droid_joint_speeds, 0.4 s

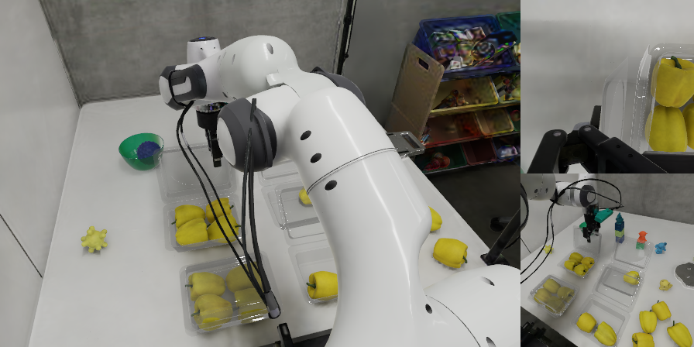R joints 10 63 -2 -56 4 113 -82, 747 121 171, -10 1 -100, -100 0 10, 87. Camera -112 214 860, 73 -19 -66, -26 -97 0

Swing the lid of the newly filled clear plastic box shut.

[0.00, -0.08, 0.01, -0.09, 0.02, -0.11, -0.01, 0.00]
